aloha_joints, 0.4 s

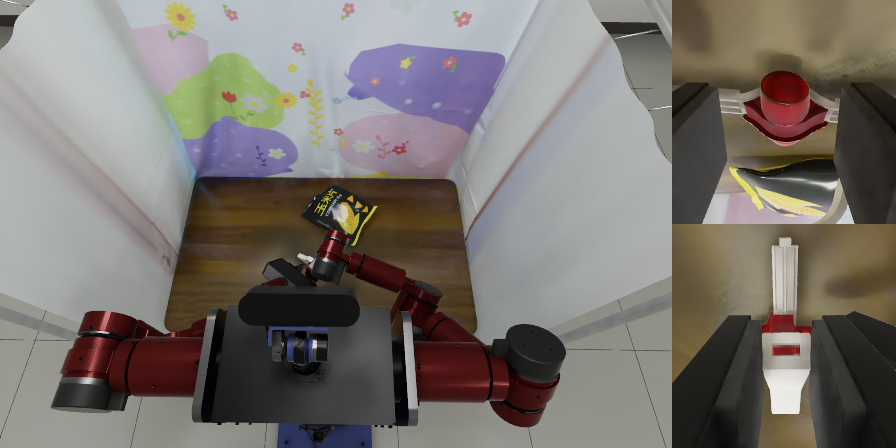R joints 145 -121 25 56 36 -93 19, 355 -5 103, 11 14 -98, -80 60 0, 15. L joints -86 -95 165 -100 29 71 143, 352 58 44, 51 -39 -77, 60 80 0, 36. Camera -89 -49 1257, 46 1 -89, 2 -100 0
[-1.497, -1.657, 2.874, -1.744, 0.512, 1.242, 2.489, 0.47, 2.528, -2.103, 0.442, 0.971, 0.622, -1.630, 0.336, 0.19]

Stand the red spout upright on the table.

[-1.453, -1.721, 2.790, -1.674, 0.532, 1.174, 2.568, 0.45, 2.528, -2.103, 0.442, 0.971, 0.622, -1.630, 0.336, 0.00]
